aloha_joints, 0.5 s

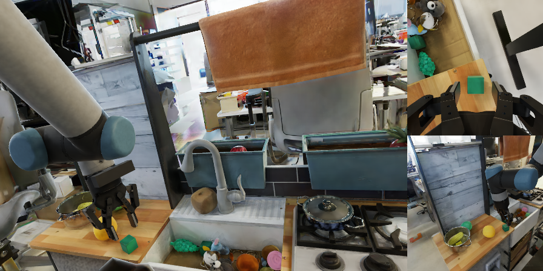R joints -174 -45 104 -142 -100 114, 559 152 66, -10 -19 -98, -95 30 4, 47. Camera 179 -294 428, 86 41 -30, 37 -91 -19
[-3.031, -0.785, 1.817, -2.480, -1.751, 1.997, 0.55]

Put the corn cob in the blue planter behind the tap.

[-3.030, -0.834, 1.820, -2.436, -1.751, 1.998, 0.55]
